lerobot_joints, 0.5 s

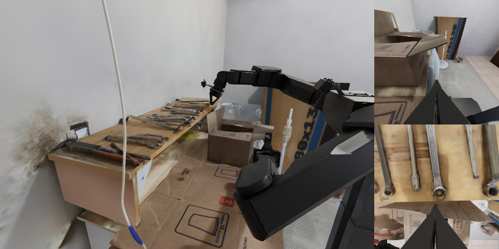R joints -107 43 100 -84 -100 -41 75, 568 -276 306, 34 0 -94, -1 -100 0, 0. L joints 64 -37 -104 124 58 0 -2, 244 -54 140, -2 -97 -23, -100 2 4, 0. Camera 288 771 529, 37 -87 -32, -92 -39 0
{"right_j1.pos": -107.3, "right_j2.pos": 42.7, "right_j3.pos": 100.1, "right_j4.pos": -83.7, "right_j5.pos": -99.6, "right_j6.pos": -41.0, "right_j7.pos": 74.6, "right_grip.pos": 0, "left_j1.pos": 64.3, "left_j2.pos": -37.5, "left_j3.pos": -103.7, "left_j4.pos": 123.6, "left_j5.pos": 58.3, "left_j6.pos": 0.5, "left_j7.pos": -1.9, "left_grip.pos": 0}

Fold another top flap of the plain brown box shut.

{"right_j1.pos": -107.6, "right_j2.pos": 42.7, "right_j3.pos": 100.6, "right_j4.pos": -83.7, "right_j5.pos": -100.2, "right_j6.pos": -41.2, "right_j7.pos": 74.1, "right_grip.pos": 0, "left_j1.pos": 64.4, "left_j2.pos": -36.8, "left_j3.pos": -103.7, "left_j4.pos": 124.5, "left_j5.pos": 56.5, "left_j6.pos": 0.5, "left_j7.pos": -1.8, "left_grip.pos": 0}
